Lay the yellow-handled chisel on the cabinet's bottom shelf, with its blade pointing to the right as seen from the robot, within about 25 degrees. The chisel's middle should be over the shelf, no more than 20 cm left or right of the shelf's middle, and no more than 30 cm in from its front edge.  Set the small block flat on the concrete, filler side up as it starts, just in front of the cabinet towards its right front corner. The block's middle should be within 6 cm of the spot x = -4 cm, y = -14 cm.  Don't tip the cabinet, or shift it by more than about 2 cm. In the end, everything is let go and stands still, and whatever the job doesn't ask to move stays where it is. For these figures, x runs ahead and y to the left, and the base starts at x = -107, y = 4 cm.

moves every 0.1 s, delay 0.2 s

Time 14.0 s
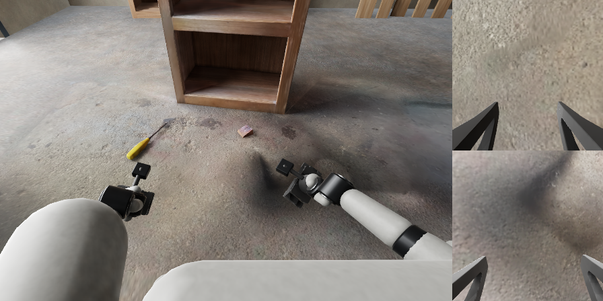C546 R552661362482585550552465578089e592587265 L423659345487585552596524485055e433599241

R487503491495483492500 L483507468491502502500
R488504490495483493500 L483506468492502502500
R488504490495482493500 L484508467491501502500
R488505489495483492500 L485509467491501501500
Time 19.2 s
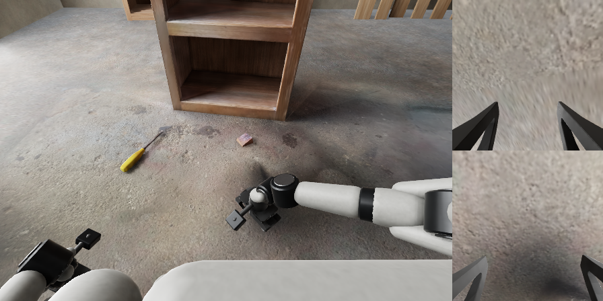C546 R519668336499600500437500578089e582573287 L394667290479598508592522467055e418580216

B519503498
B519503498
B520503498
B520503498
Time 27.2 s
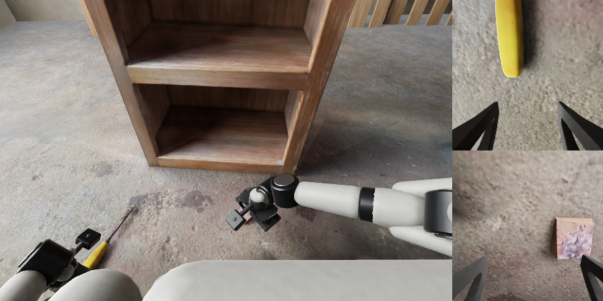C546 R519668336500600500437500578089e582573287 L394667290479598508592522467055e418580216

B519502498
B519502498
B519502498
B519502498
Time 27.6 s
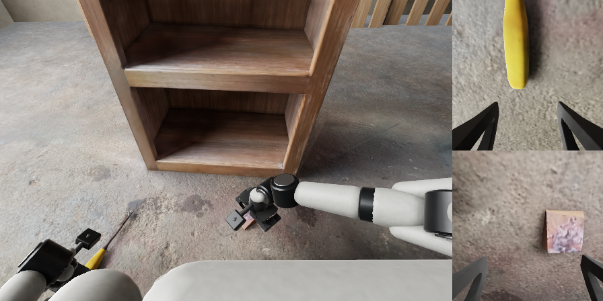C546 R519668336500600500437500578089e582573287 L394667290479598508592522467055e418580216

B519502498
B520502498
B520502498
B520502498
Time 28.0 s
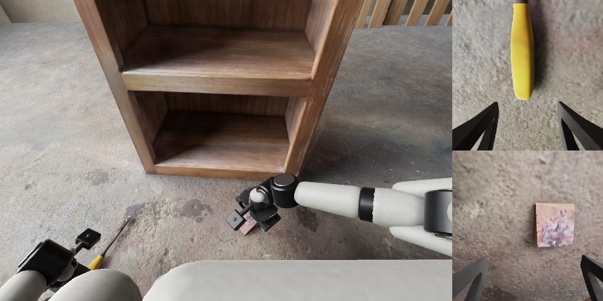C546 R519668336500600500437500578089e582573287 L394667290479598508592522467055e418580216

B519502498
B519502498
B514501499
B509501500
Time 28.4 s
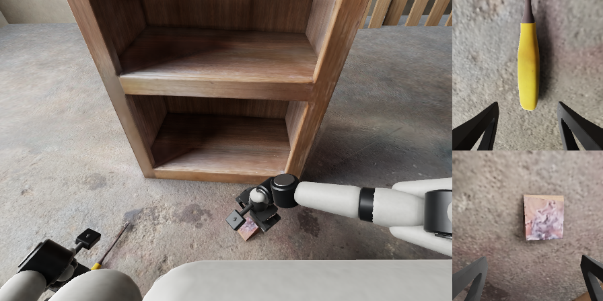C546 R519668336500600500437500578089e582573287 L394667290479598508592522467055e418580215

B505501500
hold
hold
hold
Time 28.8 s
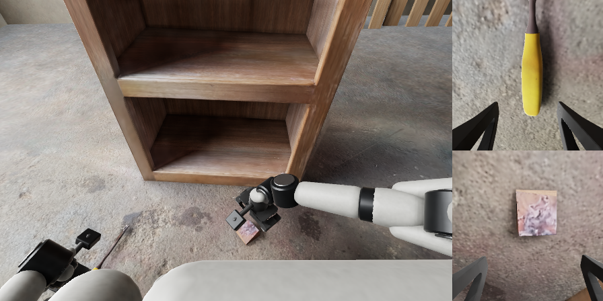C546 R519668336500600500437500578089e581573287 L394667290479598508592522467055e418580216

hold
R496509501 L496508498
R493516503 L492515497
R489521502 L491522496
R486524500 L492524498
R488525498499500501500 L494523499500500500500
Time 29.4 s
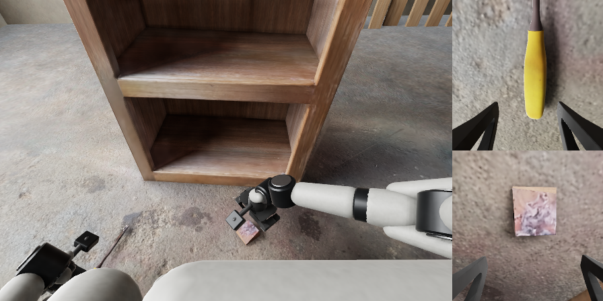C546 R519673337501600501438500578089e578575288 L391672289480598507592522467055e418581217

R491524498 L495521500
R493515499 L498513502
R495513498 L499511502
R496514500 L500513502
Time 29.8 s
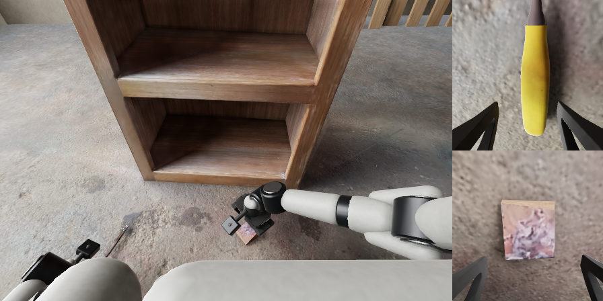C546 R516681337501600499438501578089e572580288 L389680288480598507592521467055e418583220

R498513499 L501512500
R497511497 L501510501
R496510498 L500509503
R496510499 L501510501
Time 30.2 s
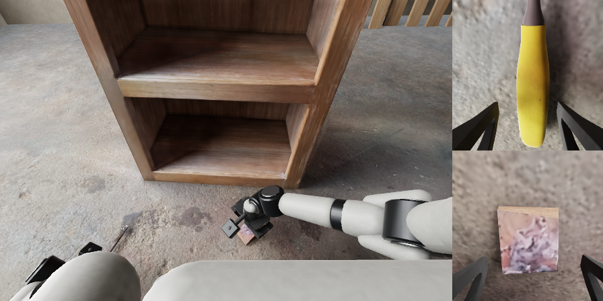C546 R516685337501600500438501578089e569581287 L389684288480598507592522467055e419584221

R497507498 L501506501
R497506499 L501506501
R497508499 L500507501
R497507498 L501507500
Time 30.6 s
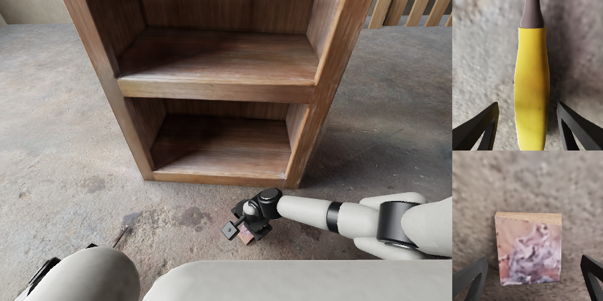C546 R516687337501600499438501578089e568582287 L389686288480598507592522467055e420585222

R496506497 L501506500
R496506499 L501505501
R497504500 L501504501
R498503499 L501503501
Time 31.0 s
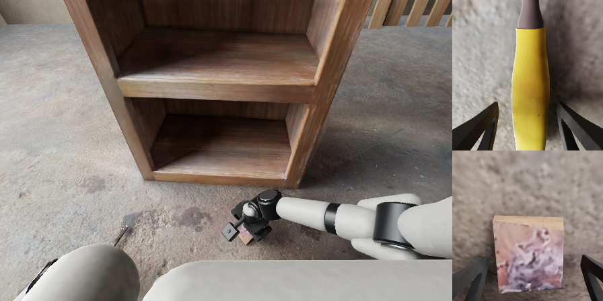C546 R516689337501600500438501578089e567583287 L389688287480598507592522467055e420586223

R498502499 L502502501
R497502499 L501502501
R498502499 L501502501
R498502499 L501502501
R498502499
R499502499
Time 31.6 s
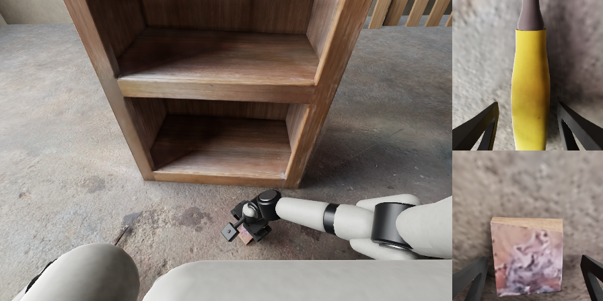C546 R516690336501600500438501578089e567583287 L389688288480598507592522467055e420586223

hold
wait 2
R500501500500500500460 L500501500499499500460
R499501500500500500460 L500501500499499500460
R500501500500500500460 L500500500500500500460
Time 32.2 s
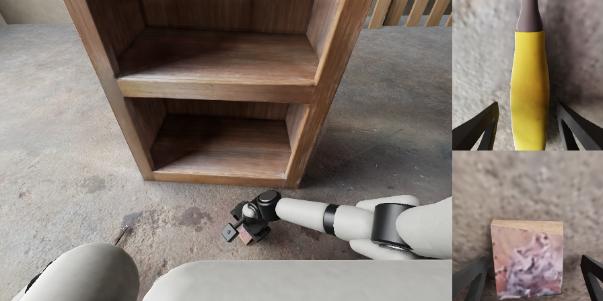C546 R516690336500600500438501578067e567583287 L389688288480598507592522467037e420586223

R500501500500500500460 L499500500500500500468
R500501500500500500460 L499501499500500500468
R500501500500500500460 L500501499500500500468
R500495500 L500486500500501500490
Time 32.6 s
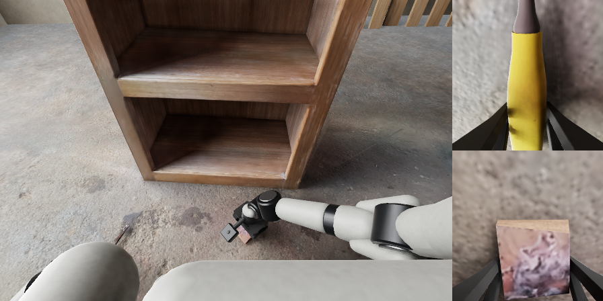C546 R515690336500600500438501578060e567583287 L389688288480598507592521467033e420585222

R501489500 L500471500500503500490
R500490500 L500477500499503500490
R503490499 L510483504499507500490
R505488498499502499490 L520481507499510499490
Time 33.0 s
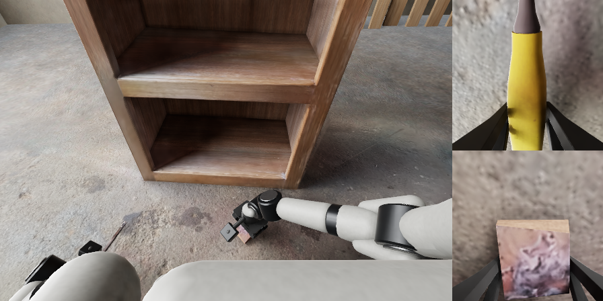C546 R515688336499600500437499578060e569583287 L388679290478597509590524464033e418583220

R506487499 L521478511499511499490
R510488498500503499490 L520486516499512500490
R513490495500504499490 L526494519500513500490
R514492494499504499490 L531499520500513500490
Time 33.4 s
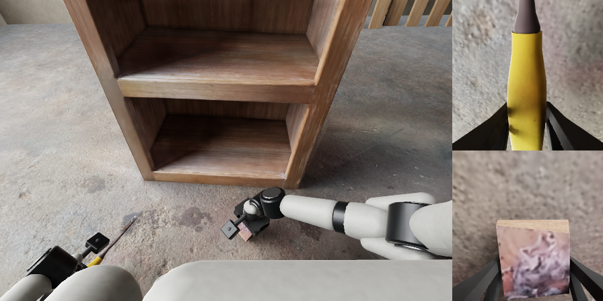C546 R517683336499600501439499579060e573581286 L396672294481598511585522452033e415579220

R517495493498505499490 L528495525501514501490
R519496493499506499490 L525492530502515501490
R518498493499505499490 L521492528502513501490
R518500491499505499490 L523493527501513501490
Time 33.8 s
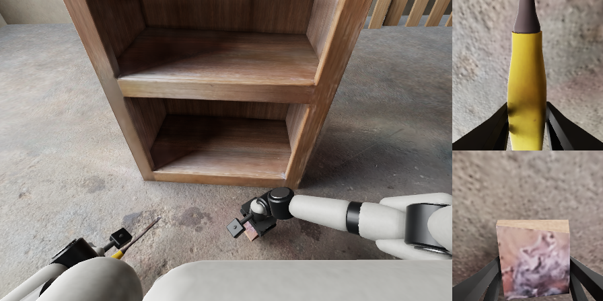C546 R523680334500600500445500583060e578579284 L409673300484598512574520436033e412576226

R518500491500506500490 L525493527501515501490
R515500492500505500490 L522492526502513500490
R517501491499505500490 L521492528502513500490
R516501489499506501490 L526494527501514500490
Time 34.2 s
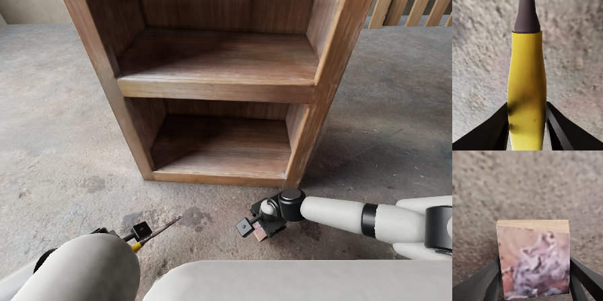C546 R530680333501600501451499587060e584577282 L419671308486598515561520424033e410574235

R515501491499506500490 L525494524502512499490
R517501492499506500490 L522493527503512500490
R516500493500507501490 L525495526501514501490
R516500494500506500490 L527495523500512499490
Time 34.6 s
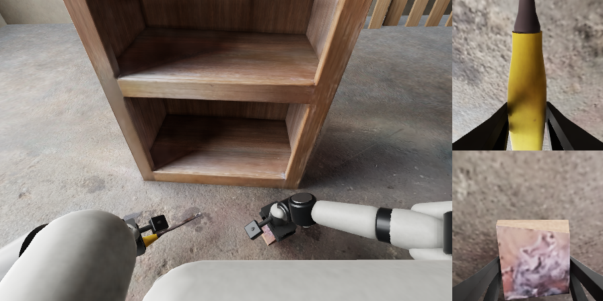C546 R537680330500600500457500590060e588576280 L428670316489598519545522414033e410574242

R517501492499506500490 L525493526502511499490
R515500493500506501490 L525494527502513500490
R516500494500506500490 L528496524501513499490
R515500493500505500490 L529495525501512499490
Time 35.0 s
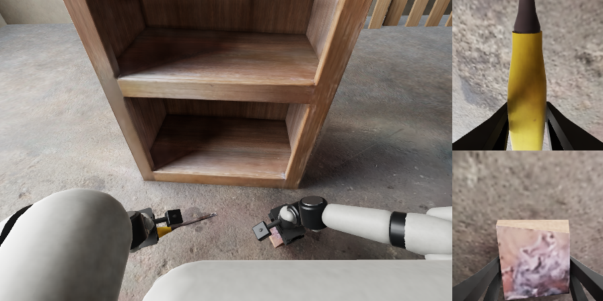C546 R544680327500600501464499593060e592574277 L440669325494598520527521406033e413576249

R512499494500505500490 L527494526501511500490
R511499495499504500490 L527494524501510500490
R508500497499503500490 L521495519501508499490
R506500497 L516496515500506499490
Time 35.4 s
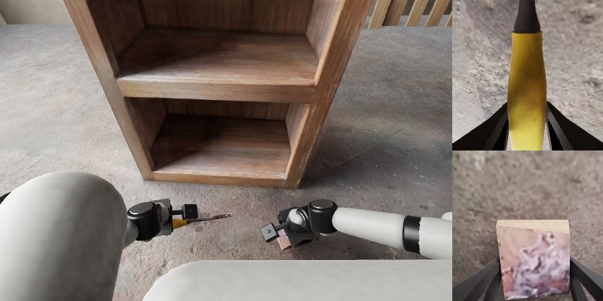C546 R549680325501600500469500595060e595573275 L450668332496598521514521403033e416577254

R504499496500502501490 L513497512500505500490
R504499496 L514497511501504500490
R503500498 L512498509501504500490
R502500498500502501490 L510499507500503500490
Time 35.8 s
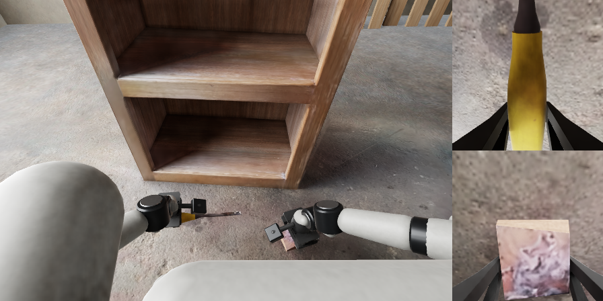C546 R552680325501600501471500596060e597572274 L455667337498598521507521403033e418579258

R501500498 L507499506500503500490
R501500497 L508498507
R501499498 L508498507500503500490
R501499498499502501490 L508498506
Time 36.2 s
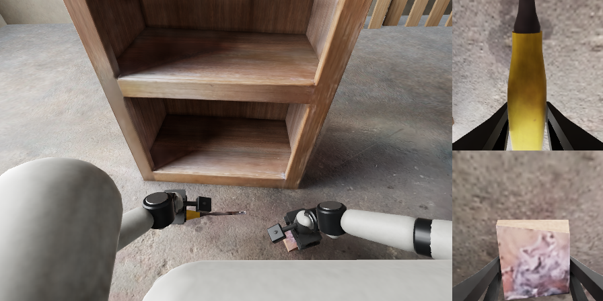C546 R553680324501600501472499596060e597572273 L458667339499598521504521402033e420580260

L506498505
R498499499 L503499503
R498500499
R498500499
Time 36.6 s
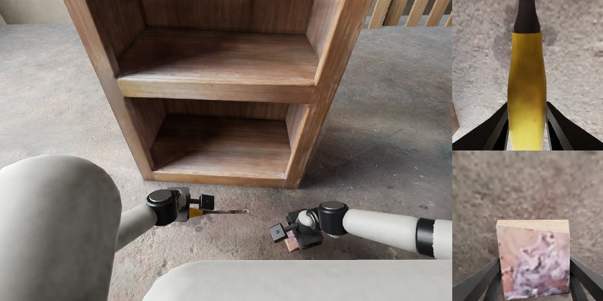C546 R554680324501600500473500596060e598572273 L459667340499598521503521402033e420580261

hold
hold
hold
hold
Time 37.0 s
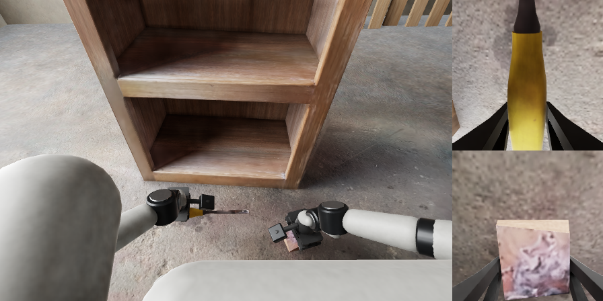C546 R553680324500600500473500596060e598572273 L459666340499598521502521402033e420580262

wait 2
B506500499
B511500497
B515500496
B518500496
B519500495
B519499495
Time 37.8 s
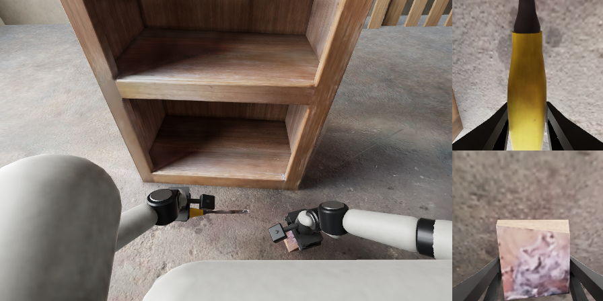C546 R553680324500600500473500596060e598572273 L460666340499598521502521402033e420580261

B519499496
B519499496
B519499496
B519500495
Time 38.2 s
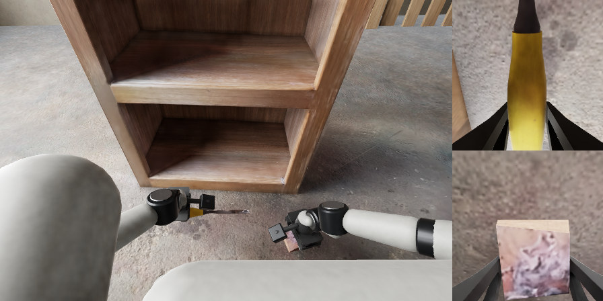C546 R553680324500600500473500596060e598572273 L460666340499598521502521402033e420580261

B519500495
B519500495
B519499495
B519499496
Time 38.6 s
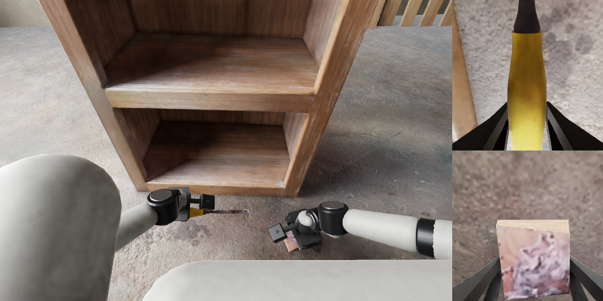C546 R553680324500600500473500596060e598572273 L460666340499598521502521402033e420580261

B519499496
B519499496
B519499495
B519499495
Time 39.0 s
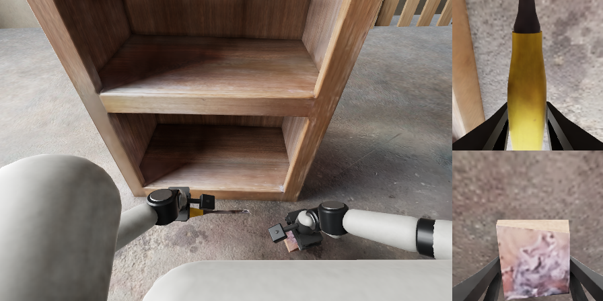C546 R553680324500600500473500596060e598572273 L460666340499598521502521402033e420580261

B519499495
B519500495
B519500496
B519500496
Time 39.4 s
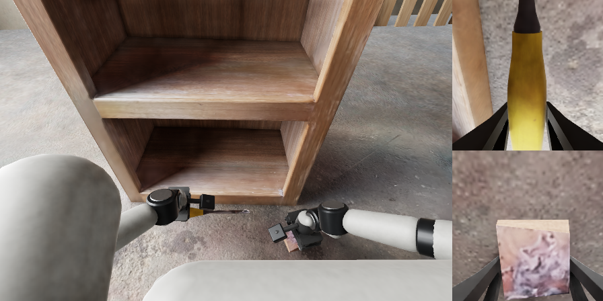C546 R553680324500600500473500596060e598572273 L460666340499598521502521402033e420580261

B519499496
B519499496
B519499495
B519499495
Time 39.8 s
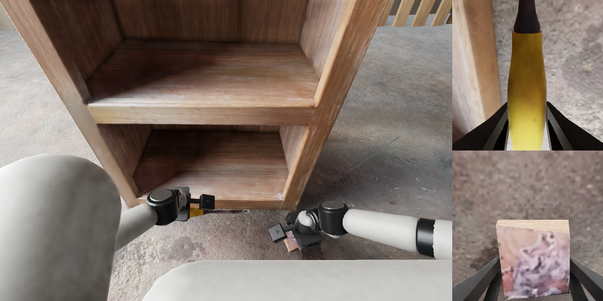C546 R553680324500600500473500596060e598572273 L460666340499598521502521402033e420580261

B519499495
B519500495
B514500497
B509500499
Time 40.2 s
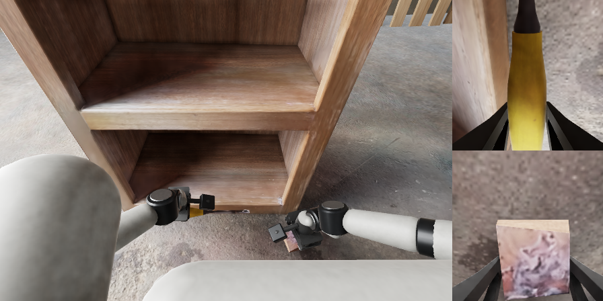C546 R553680324500600500473500596060e598572272 L460666340499598521502521402033e420580260

hold
hold
hold
hold
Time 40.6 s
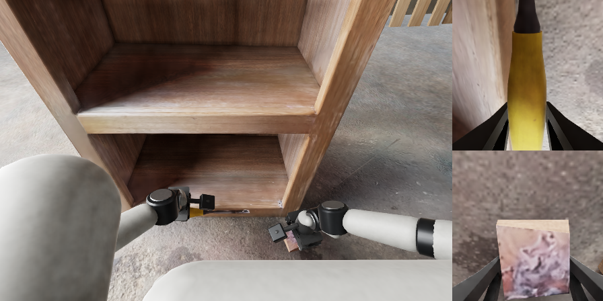C546 R554680324500600500474500596060e598572273 L460666340499598521502521402033e421580262

R500504500 L500501512
R500507501 L500500524500501500490
R501508501501500499490 L501496536
R502510500 L500494542
R502508499 L502495531
R502508500 L502496529501500499490
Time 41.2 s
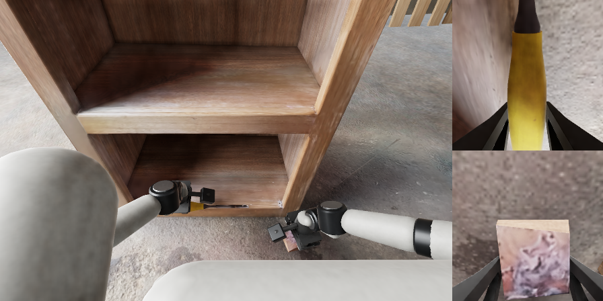C546 R553682324500600500474500597060e597573273 L459667353499598521501521402033e426582268

R502507501 L502499530
R502506501 L500497527
R502506500 L502495525
R502507501 L503498522
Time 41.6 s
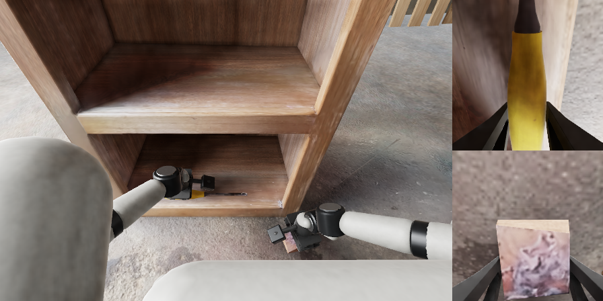C546 R553683324500600500474500597060e596574273 L459667361499598521501521402033e431582274

R502507500 L500499520
R501506499 L500502516
R501506499 L501505511
R502505500 L501506507
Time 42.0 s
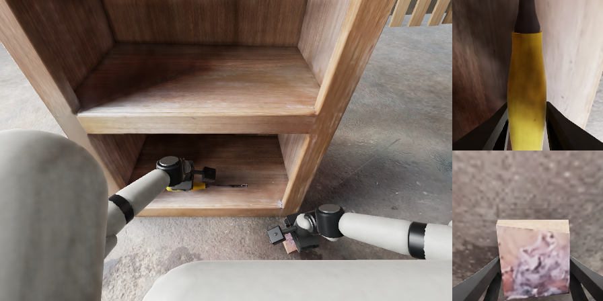C546 R553684324500600500474500597060e596575273 L460667369500598521500521402033e435582279

R502507500 L501505504
R502509500 L500504504
R502509499 L498503503
R501508498 L499504501
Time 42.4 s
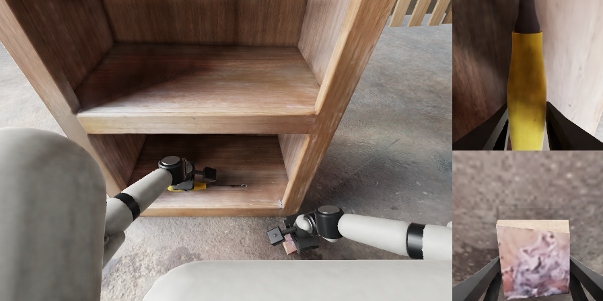C546 R554686324500600500474500597060e595575273 L460670369500598521500521402033e438583280

R501508499 L499505501
R501508500 L499505500
R502507499 L500505500
R501505500 L499504500
